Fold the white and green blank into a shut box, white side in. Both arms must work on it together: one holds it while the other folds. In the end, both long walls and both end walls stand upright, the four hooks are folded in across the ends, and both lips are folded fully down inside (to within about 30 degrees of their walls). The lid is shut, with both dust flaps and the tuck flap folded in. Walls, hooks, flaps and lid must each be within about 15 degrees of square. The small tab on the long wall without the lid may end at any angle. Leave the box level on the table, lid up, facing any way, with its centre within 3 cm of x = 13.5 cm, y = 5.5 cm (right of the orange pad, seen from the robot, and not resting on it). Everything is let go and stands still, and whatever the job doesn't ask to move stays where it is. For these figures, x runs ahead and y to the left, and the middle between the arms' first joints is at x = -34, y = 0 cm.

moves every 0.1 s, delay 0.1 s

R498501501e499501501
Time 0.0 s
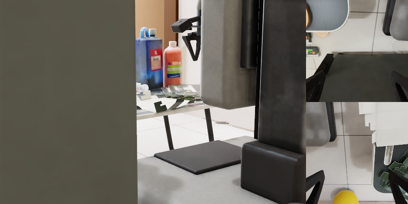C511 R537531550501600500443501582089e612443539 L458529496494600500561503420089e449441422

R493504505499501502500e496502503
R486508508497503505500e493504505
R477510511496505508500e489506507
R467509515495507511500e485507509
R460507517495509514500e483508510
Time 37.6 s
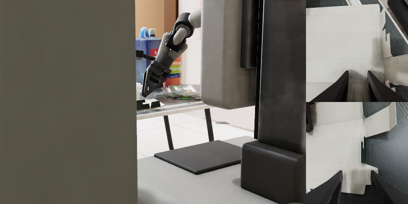C511 R493560582453580464479530593039e572473547 L481563551564575516521502402025e458477468

R505502506509501500500 L502507496
R503502507508500501500 L502507496
R500502505508500501500 L502507496
R499503504511500502500 L502507496
R499504504515499503500 L502507496
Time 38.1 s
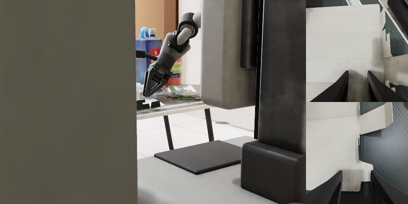C511 R494561584450584478480514597039e578472548 L482563551564575516521502402025e458477468

R501503502510499502500 L502507496
R502502500503500500500 L501507496
R501499502501500500460 L502507496
R500499501501499500460 L502507496
R500499501501499500475 L502507496
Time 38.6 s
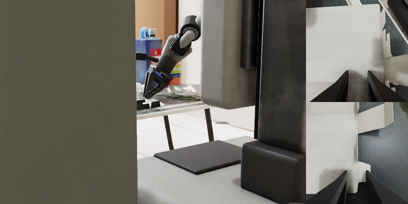C511 R494562585448584486480504598015e581473547 L482563551564575516521502402025e458477468

L502507496
L502507496
L502507496
L502507496
L501507496
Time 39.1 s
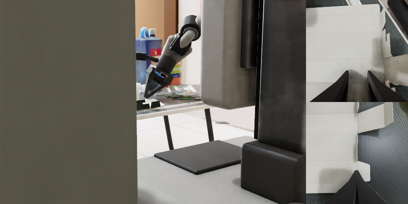C511 R494562585448585487479503598000e581473547 L482563551564575516521502402025e458477468

L502507496
L502507496
L502507496
L502507496
L502507496
L502507496
L502507496
R491499499499500506520 L502507496
R483499498499500512520 L502507496
R481501495498500514516 L502507496
R483504494496501513500 L502507496
R489504496497501508500 L502507496
R496503498 L502507496
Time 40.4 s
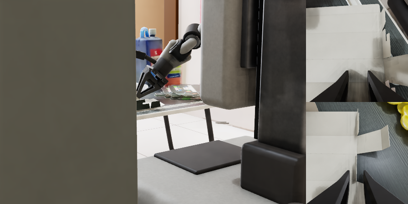C511 R487562584434573485478500597019e581478546 L482563551564575516521502402025e458477468

R499501498499500500480 L502507496
R499500500499501500480 L502507496
R499500500499501500493 L502507496
L502507496
L502507496
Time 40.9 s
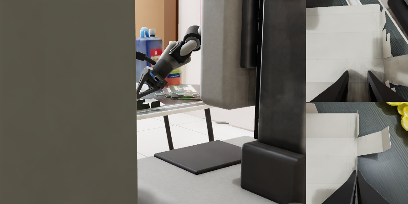C511 R487562584433572484478501598001e580478546 L482563551564575516521502402025e458477468

L501507496
R498498499501500492499 L501507496
R498496499503500484499 L502507496
R498496499505500480499 L502507496
R496494500506499480499 L502507496
R495494500506499480499 L501507496
R493494499505499480499 L501507496
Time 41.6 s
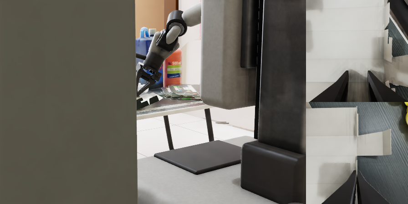C511 R486560583456589489480502598001e571472547 L482563551564575516521502402025e458477468

R493494499505499481499 L501507496
R493495499505499481499 L502507496
R492495499505499481499 L502507496
R492496499505499480499 L501507496
R494496499503499488499 L501507496
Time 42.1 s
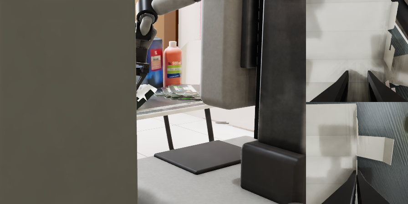C511 R484558583490599496480502598001e553466544 L482563551564575516521502402025e458477468

R496497499502499497499 L502507496
R500499501501500500519 L502507495
R500500500500500500519 L502507495
R500500501501500500514 L502507496
L502507496
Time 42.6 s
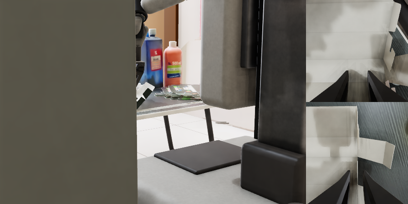C511 R483558583497600498479501598018e545465541 L481563551564575516521502402025e458477468

R502500502 L502507496
R502500501 L502507495
R502501501 L502507495
R504487502498500507500 L502507496
R507474502497500513500 L502507496
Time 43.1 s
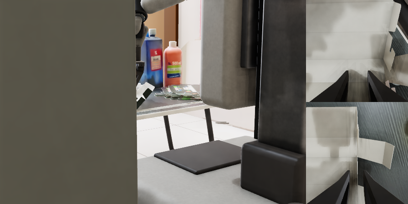C511 R482557582495600498479501598018e548465541 L481563551564575516521502402025e458477468

R514475509497503516500 L502507495
R515483512497506517500 L502507495
R515491508495509516500 L502507496
R514495504493510515500 L502506496
R512495503492511514500 L501507496
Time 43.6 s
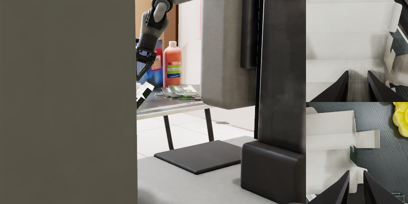C511 R487548584468594492487504599019e569463548 L482563551564575516521502402025e458477468

R511495504492512512500 L501507496
R510497504491513511500 L502507496
R509498504491513511500 L501507495
R508500504490513509500 L501507495
R509501504489514508500 L502507496
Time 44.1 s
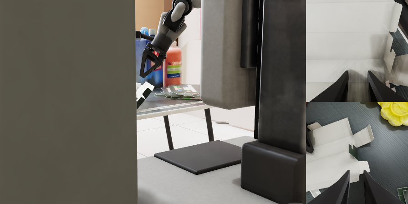C511 R492546585447584487507519598019e582467549 L482563551564575516521502402026e458477468

R507500503488514507511 L502506496
R508501504488514506511 L501507495
R506502504488514505506 L502507495
R507504504488514504500 L501506496
R508506503487514503500 L502507496
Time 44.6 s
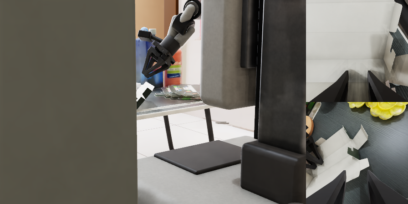C511 R494545586434574485526541587029e587471548 L482563551564575516521502402026e458477468

R508505503486513503500 L502507495
R505503503492508501500 L502506495
R503503503492508501500 L502507496
R502502502488511502500 L502506496
R503505503486513501500 L501507495
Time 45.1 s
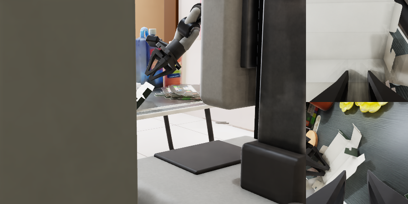C511 R496546588429568484540558571029e588474547 L482563551564575516521502402026e458477468

R502506501485513500500 L501507495
R499504501485513499500 L502506496
R498502501486513499500 L502506496
R498501500492507500500 L501507495
R499502499497502500500 L501507495
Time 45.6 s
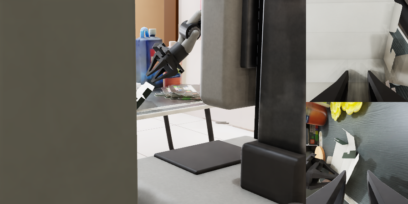C511 R497548589426566484554571545029e586477547 L482563551564575516521502402026e458477468

L501506496
L501506496
L501507495
L501507495
L502507495
L501507495
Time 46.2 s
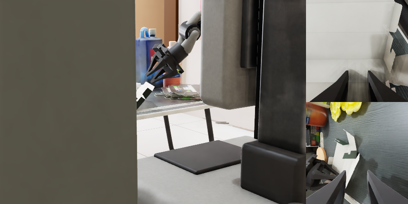C511 R497548589426565484554572543029e584478547 L482563551564575516521502402026e458477468

L502506496
R493504500497502494500 L502506496
R488506500495503490500 L501507495
R484502498496502492500 L501507495
R483496499 L501507495
R488500499 L502506496
R494504500 L502506496
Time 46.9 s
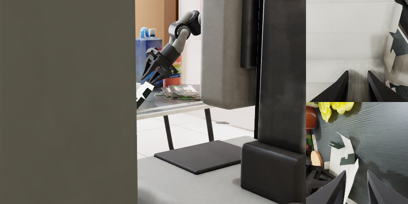C511 R492551588433572482563568537029e576478547 L482563551564575516521502402026e458477468

R496505501 L501507495
R494502501 L501507495
R494502500 L501506496
R494502500 L502507495
R495502501 L501507495
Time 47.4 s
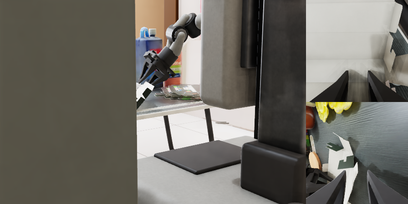C511 R491554587434573482564567537029e573479547 L482563551564575516521502402026e458477468

R496500502 L501506496
R497499502 L502506496
R498498502501500501470 L501507495
R498498502501500501470 L501507495
R498498502501500501484 L501506496
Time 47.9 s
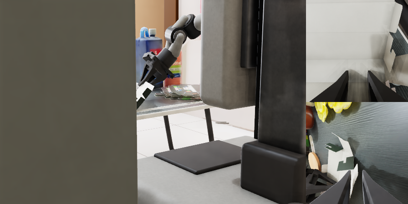C511 R490554587434573482564568537010e572479546 L482563551564575516521502402026e458477468

R498498502 L502506496
R499499502 L501507495
R499499502 L501507495
R499499502 L501507495
L501506496
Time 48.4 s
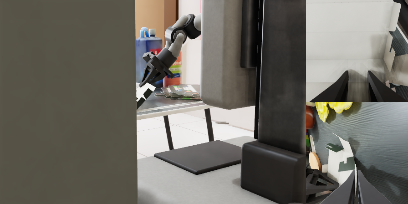C511 R490554587433572482563568537003e572479546 L482563551564575516521502402026e458477468

L502507495
L501507495
L501507495
L502506495
L501507495
L502506496
R500499500505495502497 L502506495
R499498499510489504497 L501507495
R500497498513487505497 L502507495
R501498497513487505497 L502506495
R502498497512487505498 L502507495
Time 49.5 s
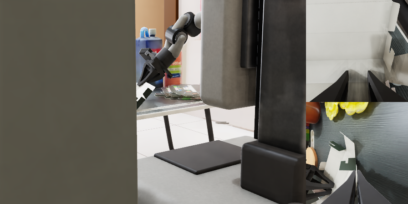C511 R488553587431570483552565555002e575478547 L482563551564575516522502402025e458478468

R503499498512488504498 L502507495
R503499498513488504499 L501507495
R502499497513488505499 L501507495
R502499497513488505499 L501507495
R503500497513488504499 L501507495
